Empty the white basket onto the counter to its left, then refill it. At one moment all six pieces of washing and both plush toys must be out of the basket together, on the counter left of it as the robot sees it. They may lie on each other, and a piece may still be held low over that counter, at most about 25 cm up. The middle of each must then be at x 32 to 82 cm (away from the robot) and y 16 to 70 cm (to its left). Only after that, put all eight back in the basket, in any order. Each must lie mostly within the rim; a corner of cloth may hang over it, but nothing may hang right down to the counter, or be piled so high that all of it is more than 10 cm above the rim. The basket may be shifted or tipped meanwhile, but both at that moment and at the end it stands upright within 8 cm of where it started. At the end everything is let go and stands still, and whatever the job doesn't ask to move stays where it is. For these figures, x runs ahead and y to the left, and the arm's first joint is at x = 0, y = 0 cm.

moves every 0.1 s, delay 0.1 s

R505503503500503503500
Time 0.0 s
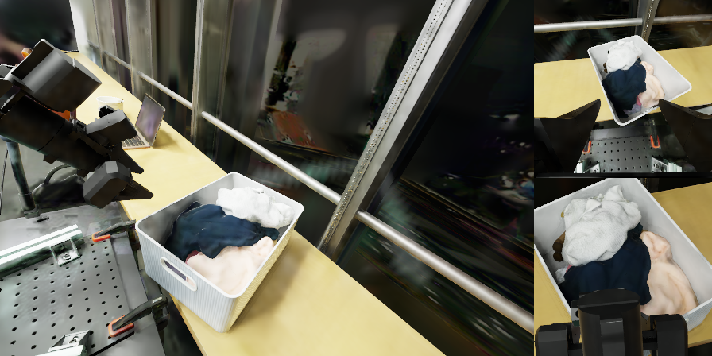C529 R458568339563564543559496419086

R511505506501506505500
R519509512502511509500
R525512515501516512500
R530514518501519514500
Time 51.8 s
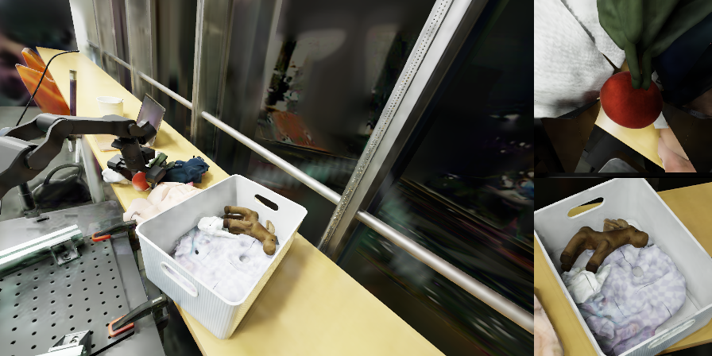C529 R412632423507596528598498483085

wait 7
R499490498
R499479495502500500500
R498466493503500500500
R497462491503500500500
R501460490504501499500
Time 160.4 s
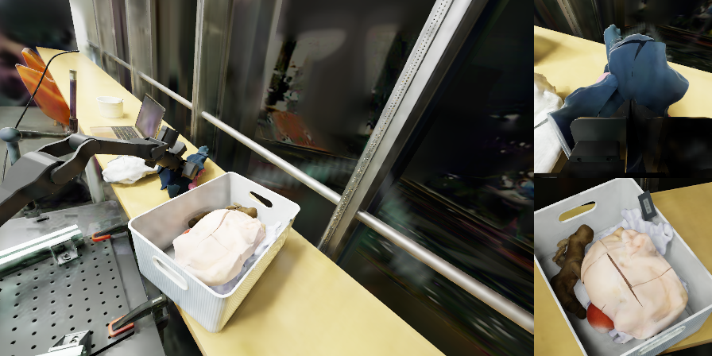C529 R442624454527560576595498468001

R499493498500500500499
R500489498501500500499
R499485499
R499482498502500499499
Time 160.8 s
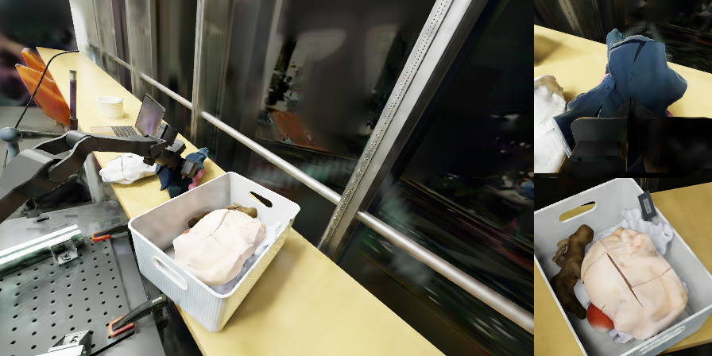C529 R441620453526560575595498468001

R499480497
R497472491502500499500
R497460485503500499500
R495451481504500499500
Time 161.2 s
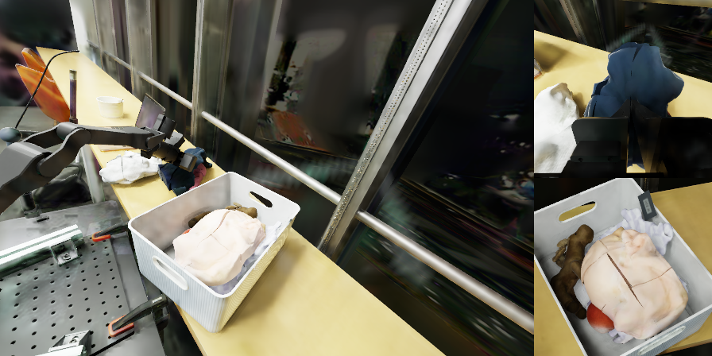C529 R440609450527558577595498468000

R495447479504500499500
R495444478504500499500
R495445478504500498500
R494445478504500498500
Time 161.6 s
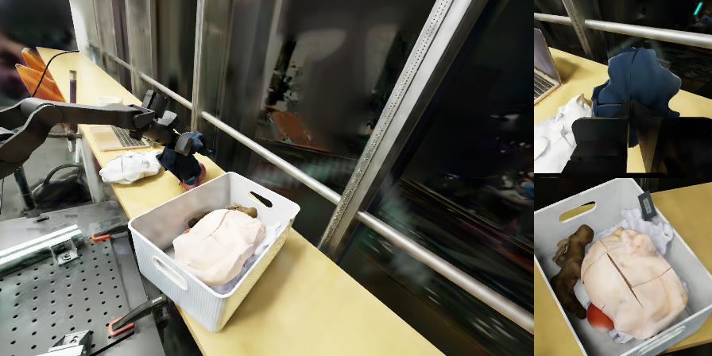C529 R438587442528553580595498468000

R494445478504500499500
R494445478504500499500
R495443477505500498500
R494446479504500498500
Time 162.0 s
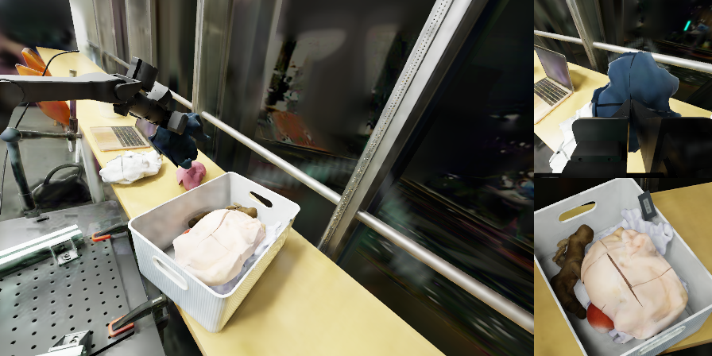C529 R436565434530547583595498468000

R495449479504500499500
R496463484
R497473489502500499500
R498489496
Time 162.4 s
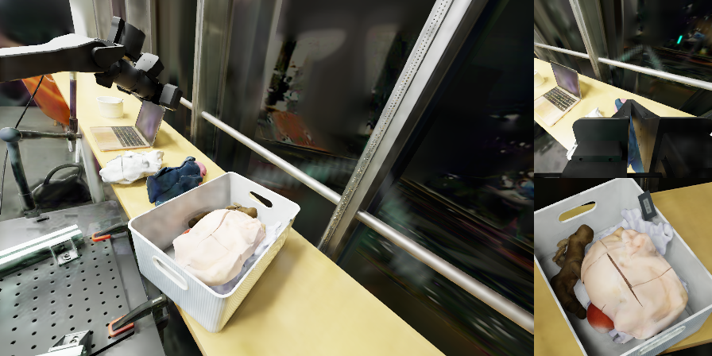C529 R435547428530543585595498468000

R499497499
hold
hold
hold
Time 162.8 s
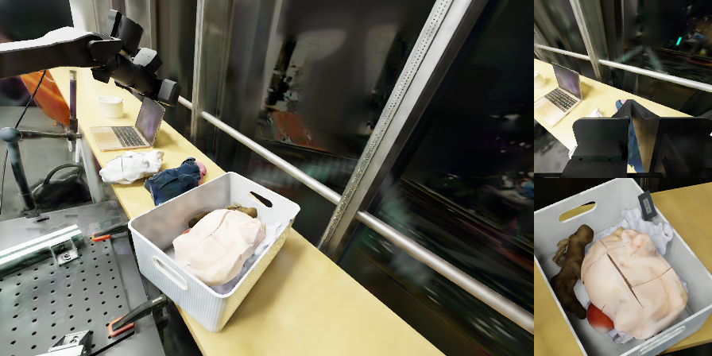C529 R434546428530542585595498468000

hold
R494508502498499501540
R488516503496497501540
R478528506493495501540
R471537508490494502540
R464543511489493502537
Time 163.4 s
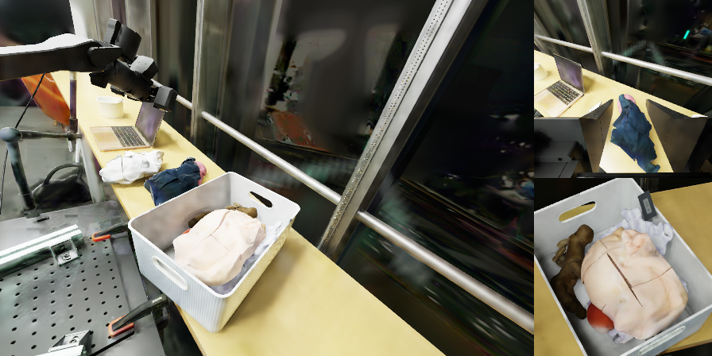C529 R426556430524550583596497474059

R461548511488492502524
R461550511487492502500
R460550511487491502500
R461549511487491502500
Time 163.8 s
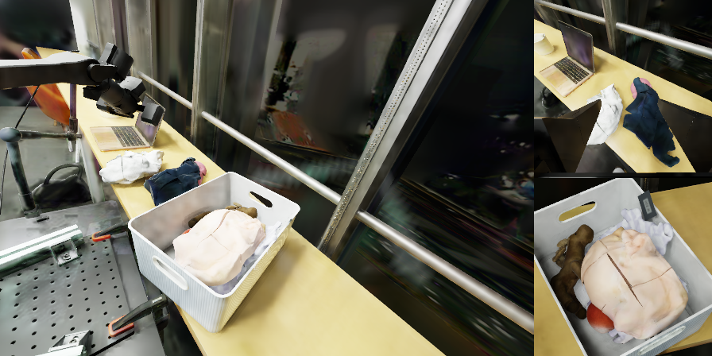C529 R410576434514565575599496485083

R461549511487492502500
R464545510488493502500
R468540509490493502500
R478527506493495502500
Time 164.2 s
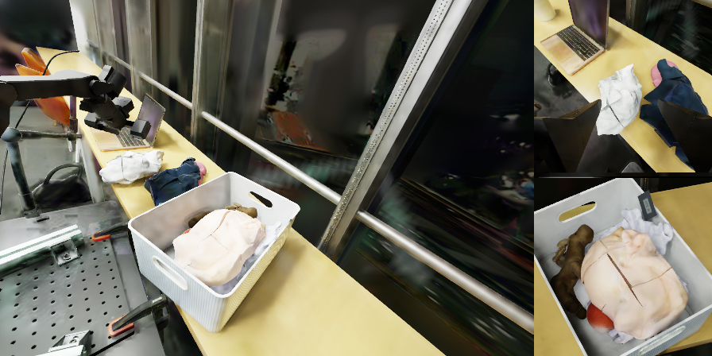C529 R395595438504577564600497497083

R485519504495497501500
R493507503
R498503501
R501500500
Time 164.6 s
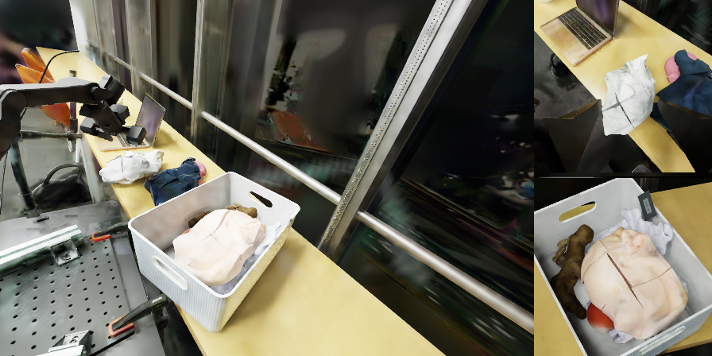C529 R391600439502580560600498500083

hold
hold
hold
hold
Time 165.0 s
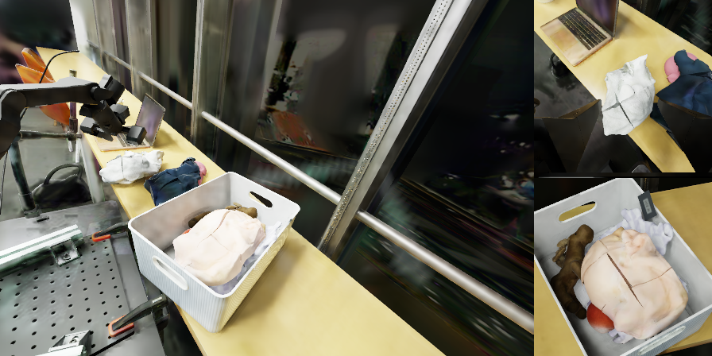C529 R392600439502579561600498500083

R501509504500502502500
R502517507500505504500
R503530511499506505500
R504536513499507506500
R503534511499506504500
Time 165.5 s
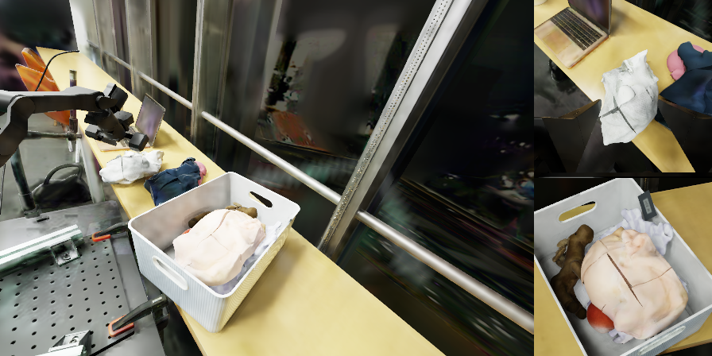C529 R393610442502580560600504492083

R502528508499504503500
R501523506
R500523505
R501524504
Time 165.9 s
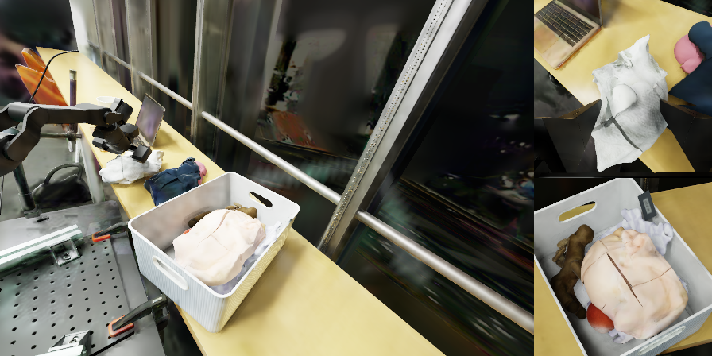C529 R393621445502580559599506488083

R500523504499500500500
R500522504
R500520503
R500512502499500500460
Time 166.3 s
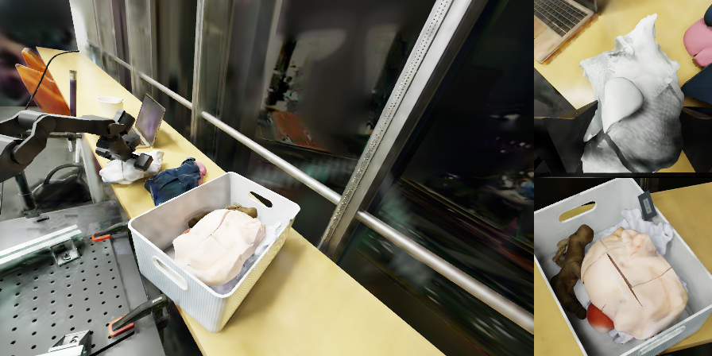C529 R393629446502581559599506488083

R500505500499500500460
R500500500500500500460
R501500500500500500460
R501503499499500500460
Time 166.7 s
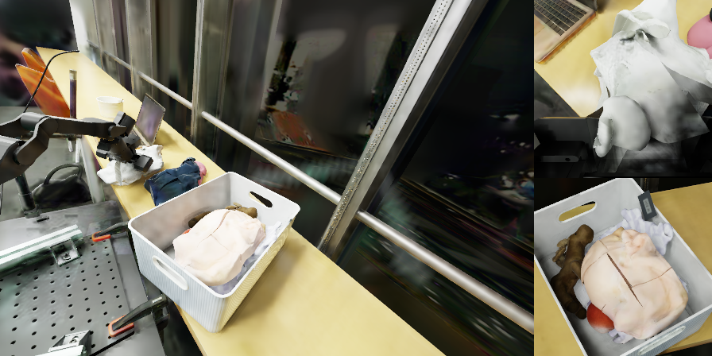C529 R393630446501581559599507489040

R500503499499500500461
R500502499500500500461
hold
hold
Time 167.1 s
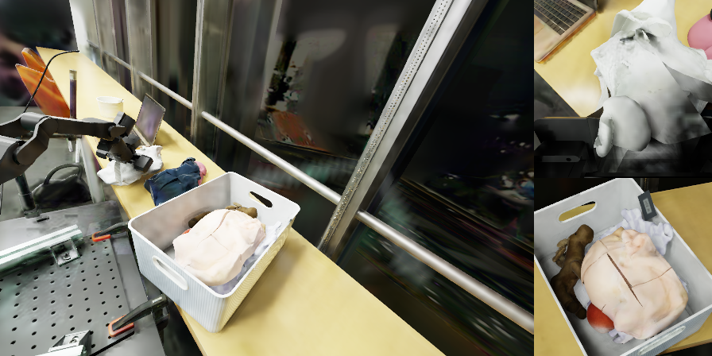C529 R393630446501581559599507489040

hold
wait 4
R500493500
R499486500
R500481499
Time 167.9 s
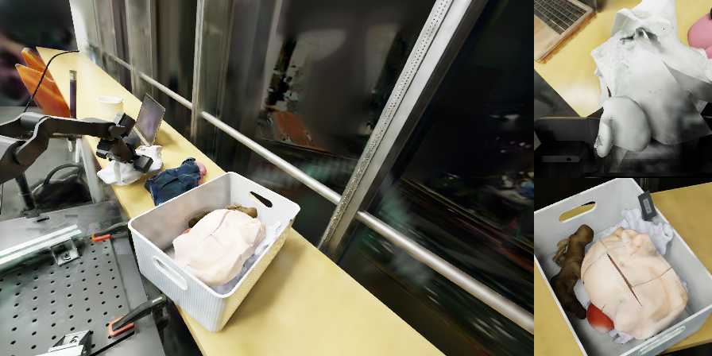C529 R393629445501582558599507488040

R499479500
R501476501503500500490
R503477499503500500490
R505474498504500499490
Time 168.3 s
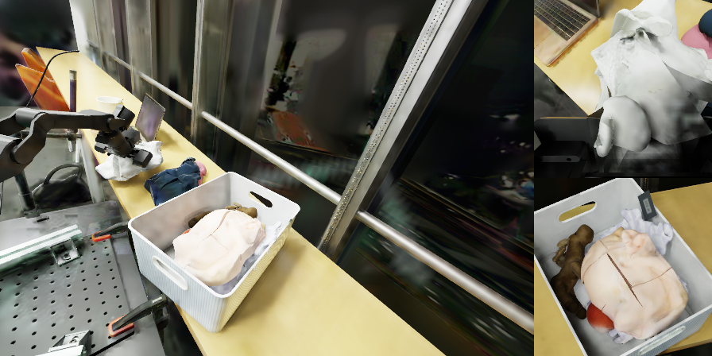C529 R393622445502581559599507488040

R509471497505500499490
R514461494507500499490
R519453492509500498490
R522446491510500498490
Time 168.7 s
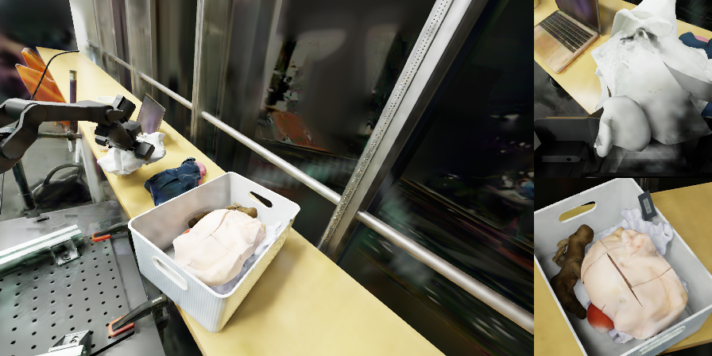C529 R399609443503576565599506488040

R521447491510500498490
R522447490510500498490
R522447490510500498490
R522446490510500498490
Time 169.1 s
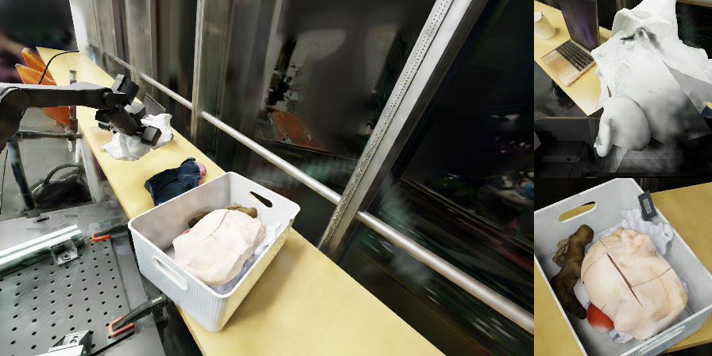C529 R408589440505567574599505489040

R521446490510500498490
R520448490510500498490
R518452491509500498490
R514461493507500498490
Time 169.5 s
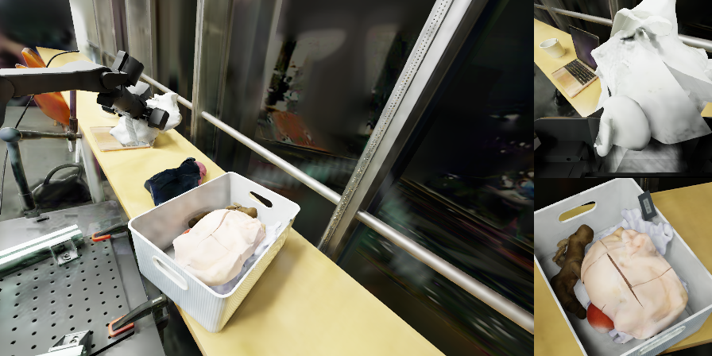C529 R416570437507558581599504489040

R509472495505500498490
R504484497503500499490
R501493499
R499496500
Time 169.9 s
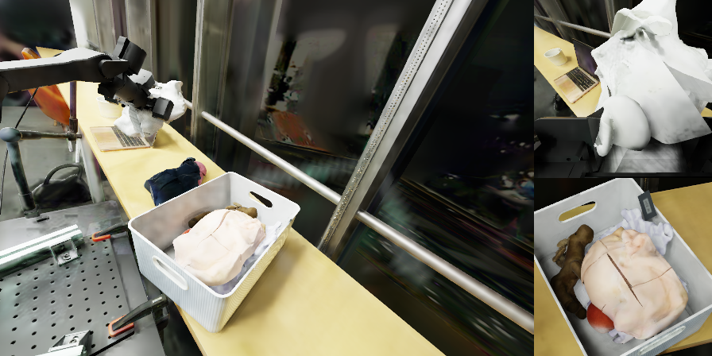C529 R419564436508555583599503489040

R499496500
R499495500
R499496500
R500497499
hold
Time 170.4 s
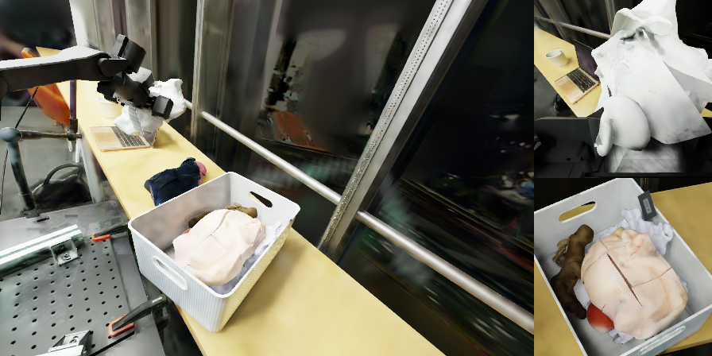C529 R419563436508554584599503489040

hold
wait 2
R509499495501502500490
R516500489500505501490
R531501479500511502490
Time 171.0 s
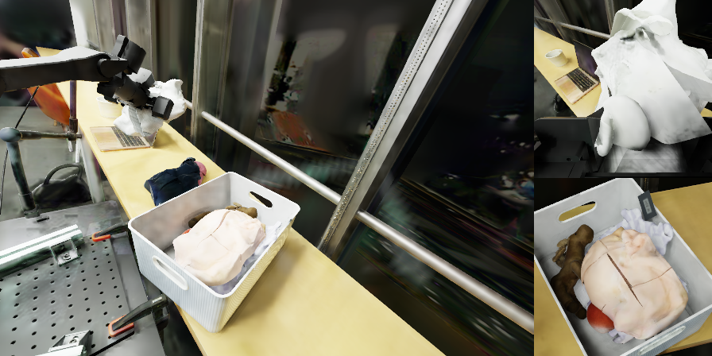C529 R422563434510554584599503487040

R541500472500515502490
R547501468500517502490
R549500466500518502490
R550501465500519503490
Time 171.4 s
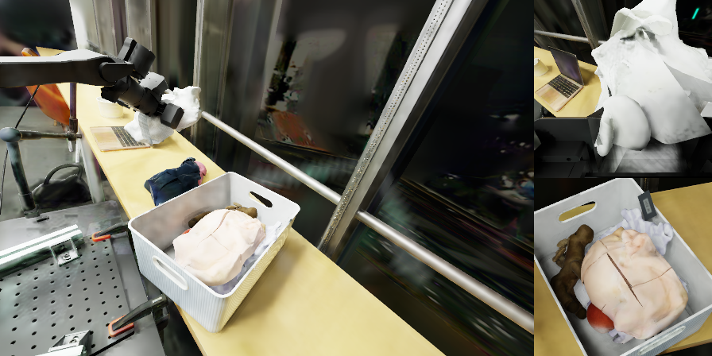C529 R440563421526554580594506465040

R550500464501519503490
R550501465500519503490
R550500465500519503490
R550500465500519503490
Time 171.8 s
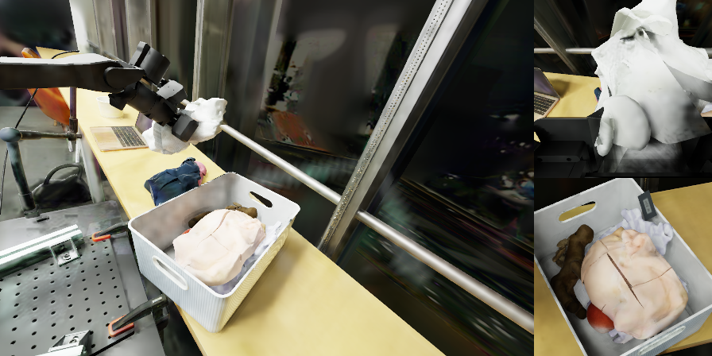C529 R460563405544556570581509442040

R550500464501519503490
R550500464501519502490
R550501465500518502490
R549501465500518503490
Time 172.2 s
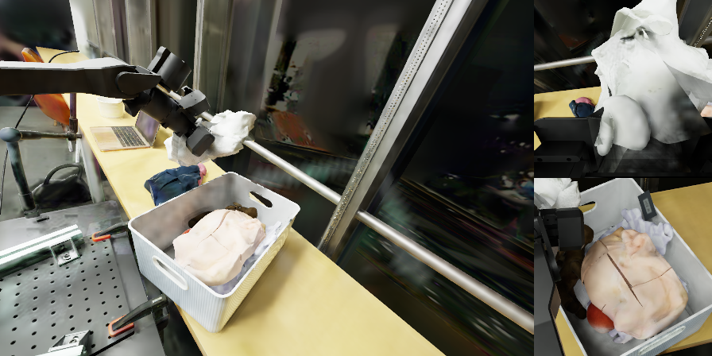C529 R480563390560557557562511423040

R549501465500518503490
R546510469499517504490
R543518473497515505490
R530534486495509507490
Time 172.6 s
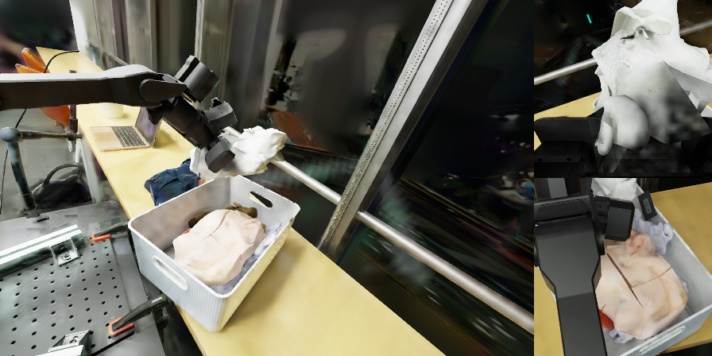C529 R498566376568561541542513410038

R520544496494505508463
R511547504494502508468
R508543505495501507470
R506536505496500506470
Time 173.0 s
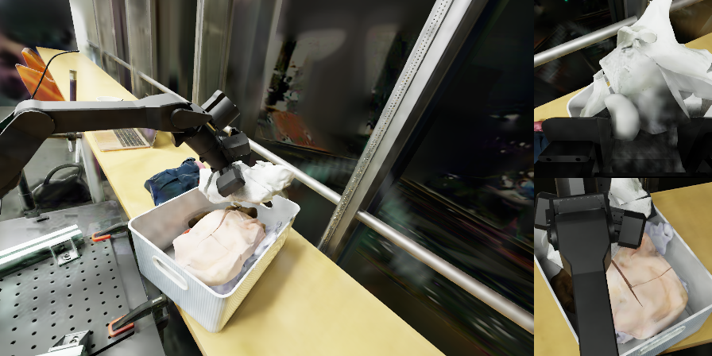C529 R503584375563571532537509408031

R506531503497500504470
R505526503498500503490
R505524502498500503490
R503515501498500502540
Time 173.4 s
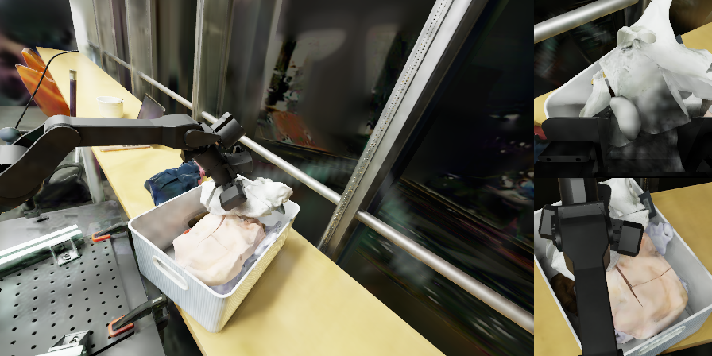C529 R505596376559575529536508407031

R501504501499500501540
R500499500500500500538
R500500500500500500517
R499502500
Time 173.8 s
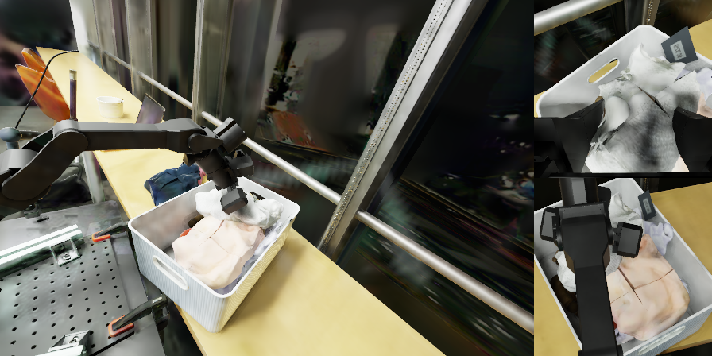C529 R505597377558576529537508407074

hold
hold
hold
hold
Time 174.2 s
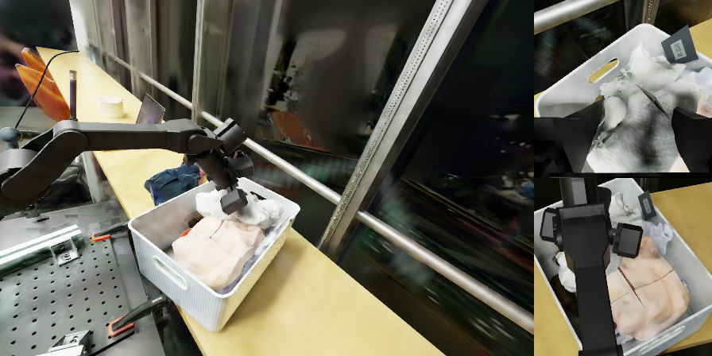C529 R505597376558576529537508407074

hold
hold
R495491497
R490483494
R484472492
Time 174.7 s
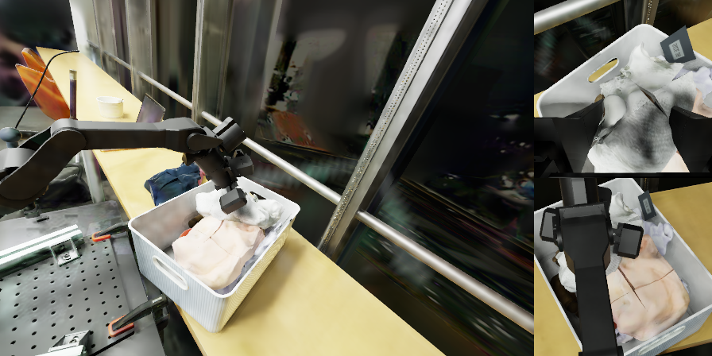C529 R503593375558576529537508407074

R480468491501500499500
R475468494501498499500
R472470498500497499500
R465484511498492500510
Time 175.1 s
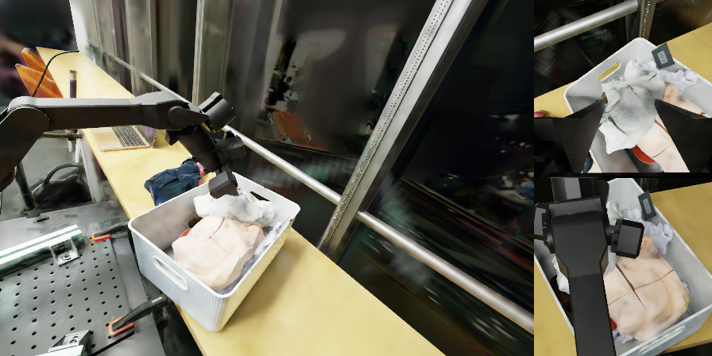C529 R495580373559575531538508408074

R459497523497487501510
R454510534496482501506
R452515540496480501500
R451516542496479501500
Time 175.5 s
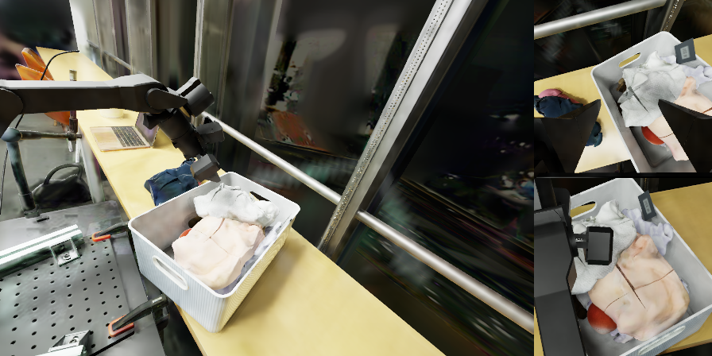C529 R478581385551577539557504418085

R450517542495479501500
R451519541495480501500
R451520540496481501500
R451522541496480501500
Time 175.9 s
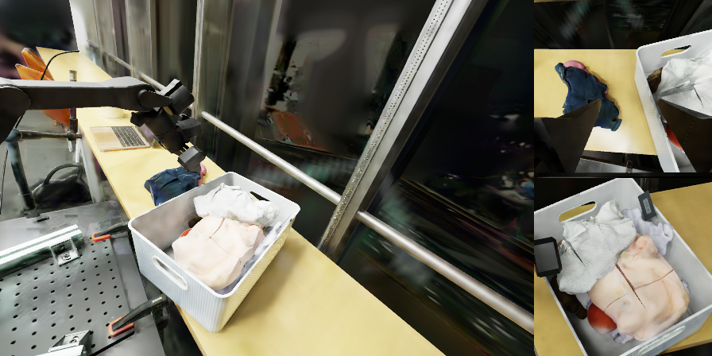C529 R458589402537580546578500437085

R452523540496480501500
R455523538496481500500
R458524535496483500500
R467519527497487501500
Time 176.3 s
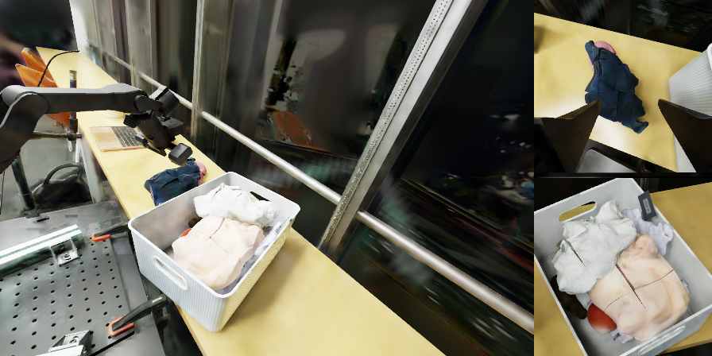C529 R441598418524583550591498460085

R476514519498490501500
R489507509499495500500
R496503503
hold
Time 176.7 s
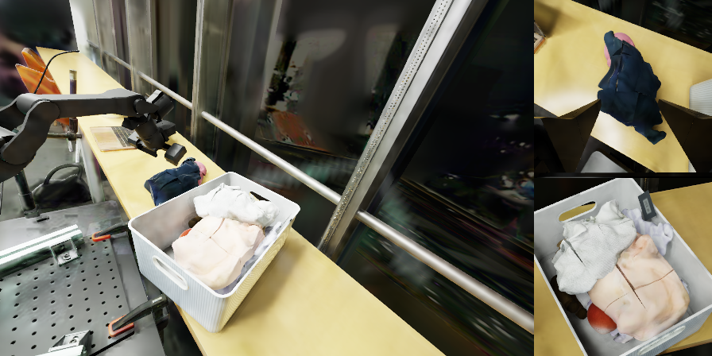C529 R434602423518584550595498468085

hold
hold
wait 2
R502509502499500501500
R504519505
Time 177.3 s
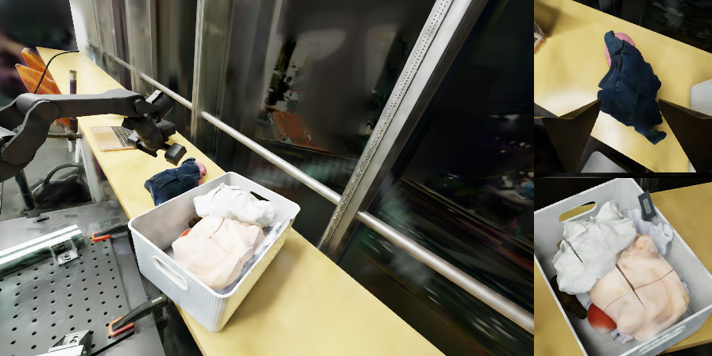C529 R435602424519584550595498468085

R507531506497500501500
R508539507496500501500
R506534506
R505528504498500501500
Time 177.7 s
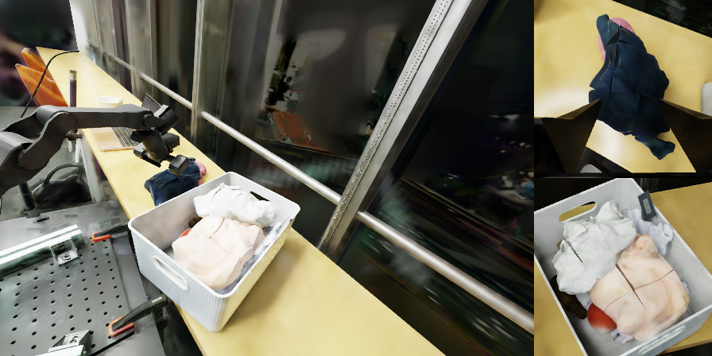C529 R438616425518587547594498467085

R502524503
R501525503
R500525503
R501524502499500500500
